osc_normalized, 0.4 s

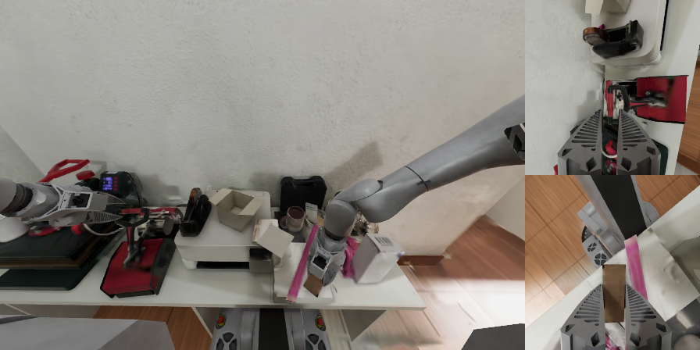R 170 -165 79, -3 2 -100, 63 78 0, 48. L 267 527 313, 64 5 -77, -77 -5 -64, 36. Base. Camera -115 25 703, 84 2 -54, 1 -100 -1

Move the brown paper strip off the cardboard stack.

[0.002, -0.002, -0.014, 0.000, 0.000, 0.000, 0.27, 0.001, 0.000, 0.003, 0.000, -0.001, 0.001, 0.38, 0.000, 0.000, 0.000]
